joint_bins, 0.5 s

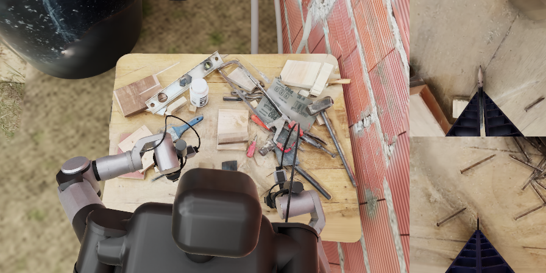R joints 19 -30 6 -132 -24 85 -84, 198 -280 13, 25 5 -97, 20 -98 0, 2. L joints -41 43 -58 -109 47 88 78, 270 141 14, 1 -1 -100, -83 -55 -1, 8. Camera 15 -2 1302, 30 1 -95, 7 -100 1

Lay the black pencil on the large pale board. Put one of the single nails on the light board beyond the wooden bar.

126 123 118 106 118 151 135 0 122 135 137 109 140 145 121 0
